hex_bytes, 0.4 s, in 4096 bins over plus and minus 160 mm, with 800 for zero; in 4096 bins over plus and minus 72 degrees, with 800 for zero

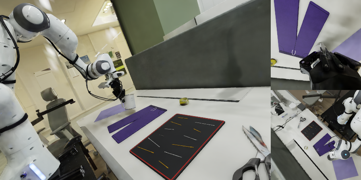R -192 236 961, 0 100 3, -68 -2 73, 15. Camera 353, -8 20 98, 93 37 0

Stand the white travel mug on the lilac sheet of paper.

6E6C9D80C7FC7FB699FFE
